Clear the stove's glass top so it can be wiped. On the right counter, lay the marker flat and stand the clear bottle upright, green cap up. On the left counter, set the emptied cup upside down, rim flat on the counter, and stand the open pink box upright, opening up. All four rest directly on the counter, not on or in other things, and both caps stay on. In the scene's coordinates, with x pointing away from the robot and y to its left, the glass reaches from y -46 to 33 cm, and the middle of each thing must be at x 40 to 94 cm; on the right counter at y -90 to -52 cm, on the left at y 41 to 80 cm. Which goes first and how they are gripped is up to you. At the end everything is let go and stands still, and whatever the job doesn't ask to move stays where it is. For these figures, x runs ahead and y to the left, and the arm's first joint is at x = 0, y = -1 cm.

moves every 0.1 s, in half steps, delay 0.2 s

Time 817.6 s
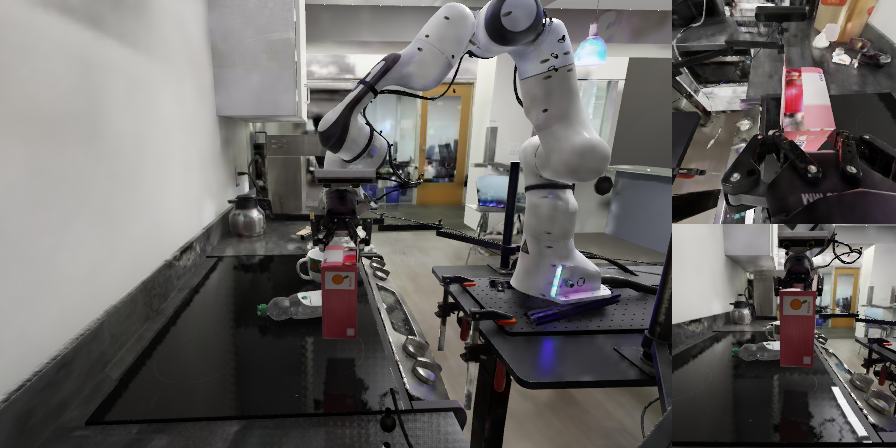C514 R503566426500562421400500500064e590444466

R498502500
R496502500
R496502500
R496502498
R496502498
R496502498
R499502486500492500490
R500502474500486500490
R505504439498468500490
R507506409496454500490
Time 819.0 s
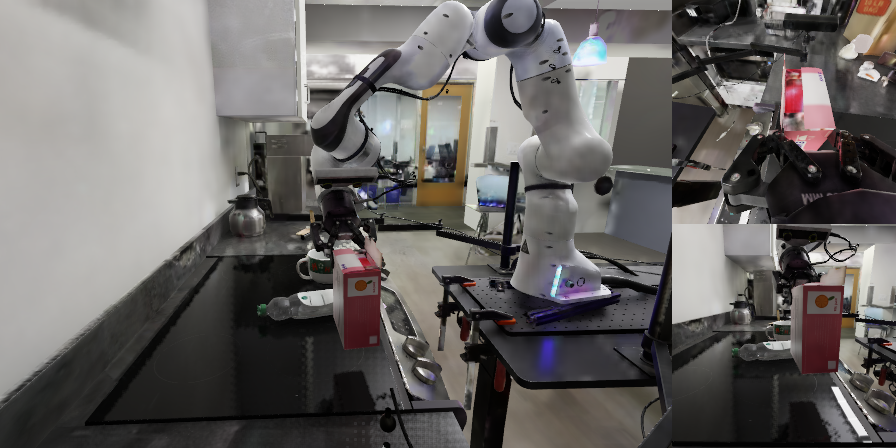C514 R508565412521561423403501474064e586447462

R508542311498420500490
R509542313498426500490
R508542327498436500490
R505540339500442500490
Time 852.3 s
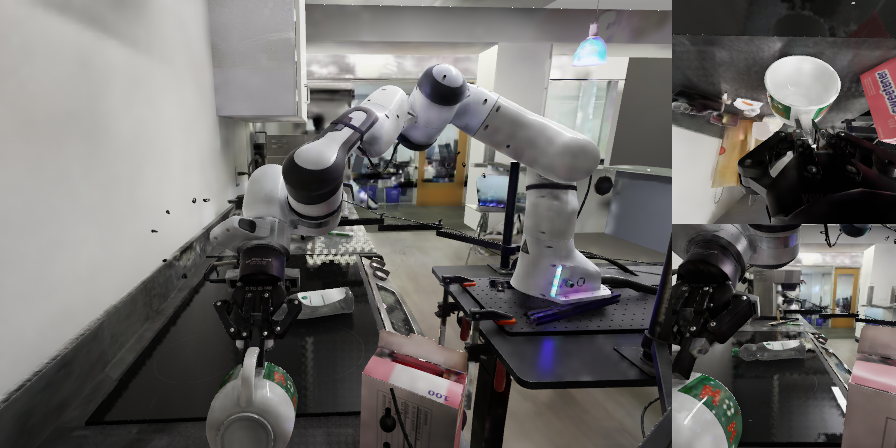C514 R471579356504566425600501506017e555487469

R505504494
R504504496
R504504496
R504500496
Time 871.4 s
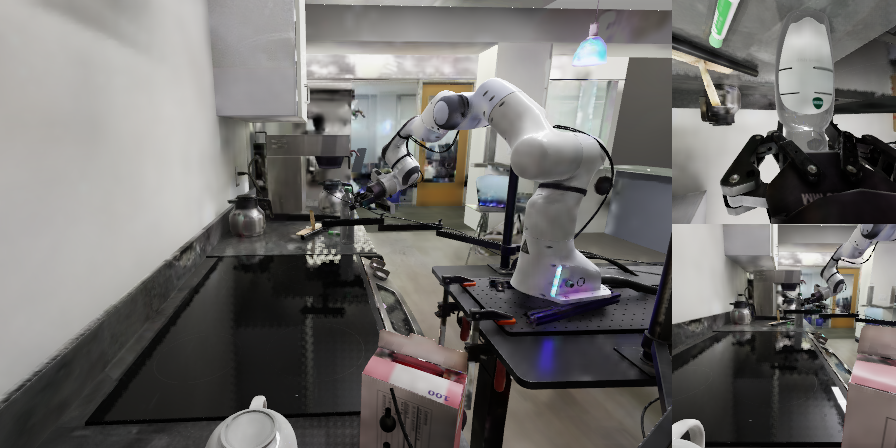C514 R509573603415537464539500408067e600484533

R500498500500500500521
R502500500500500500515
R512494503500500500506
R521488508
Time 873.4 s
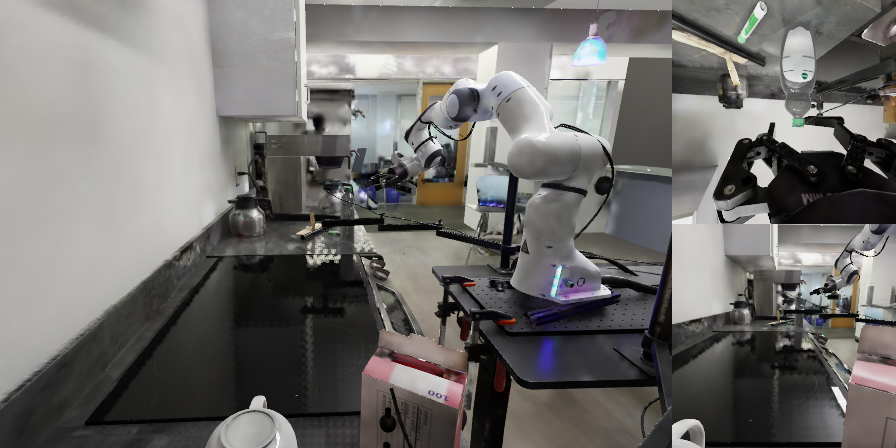C514 R532555614414536464539501408088e611477534

hold
hold
R500506498
R502506498
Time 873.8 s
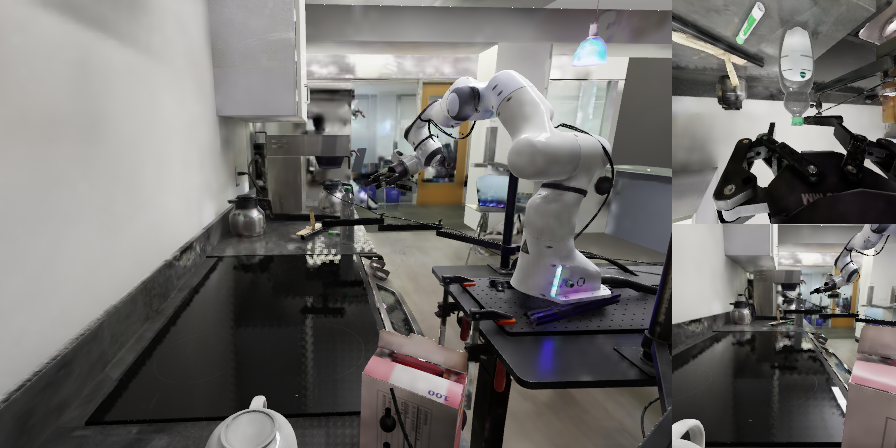C514 R533554614415537463540500408088e611476533

hold
hold
hold
hold
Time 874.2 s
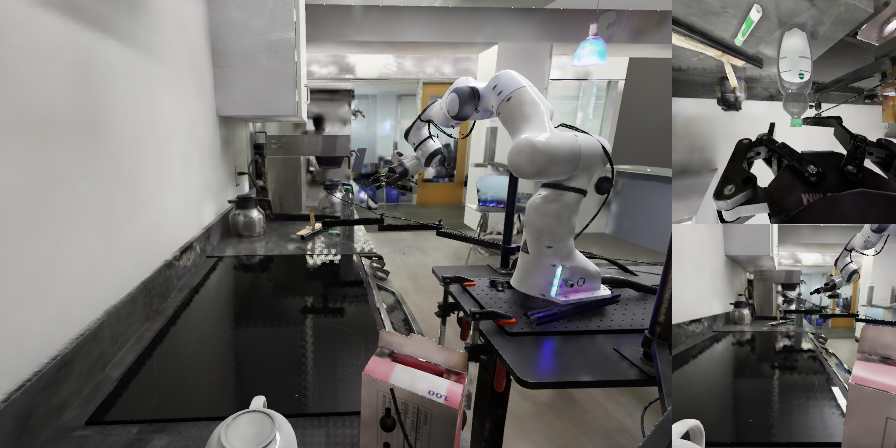C514 R533554613415538463539499408088e611476533

hold
hold
hold
hold
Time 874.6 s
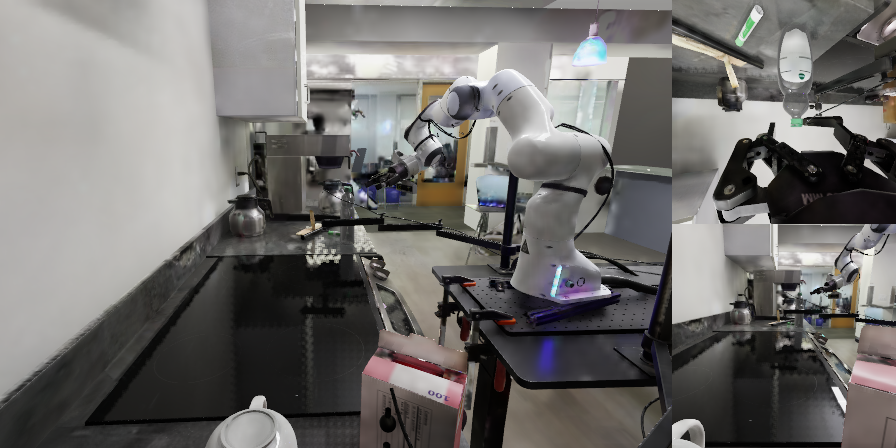C514 R533554613415538464539499408088e611476533

hold
hold
hold
hold
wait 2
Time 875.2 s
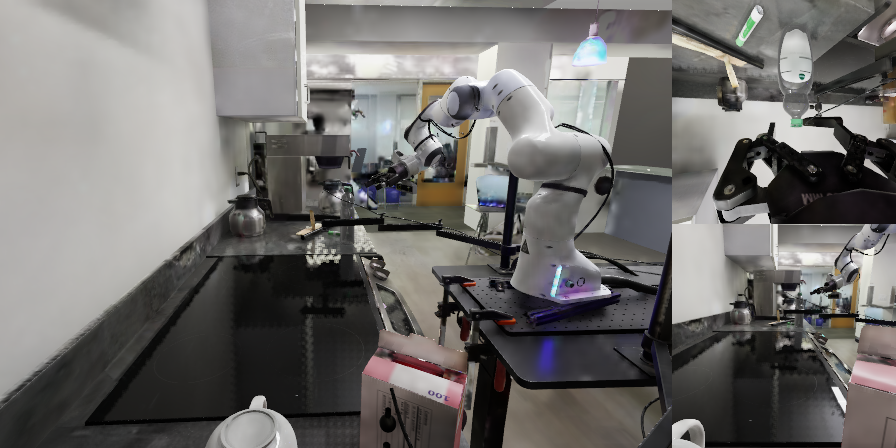C514 R533554613415538464539499408088e611476533

hold
hold
hold
hold
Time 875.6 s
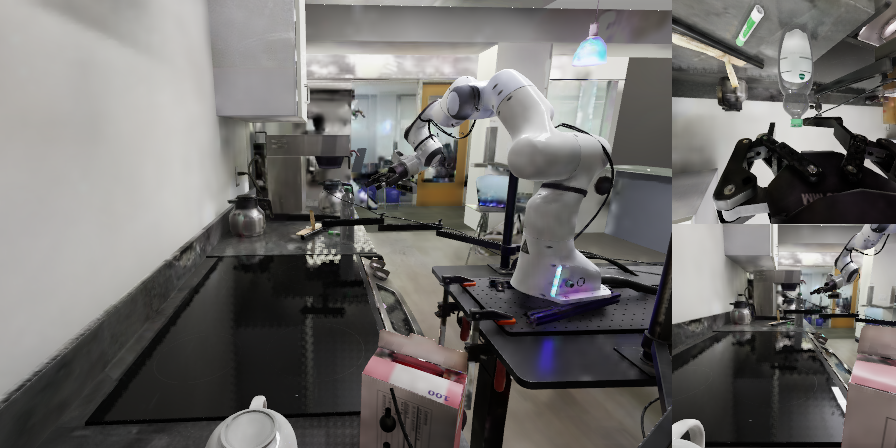C514 R533554613415538464539499408088e611476533

done
